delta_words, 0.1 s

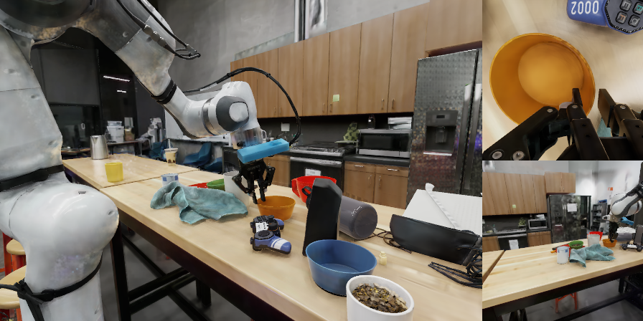R 45 228 718, 17 98 6, -93 18 -33, 24. Camera 295, -1 15 99, 100 4 0

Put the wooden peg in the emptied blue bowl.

R right 13 up 66 near 18 cw 3 tipleft 1 open 7
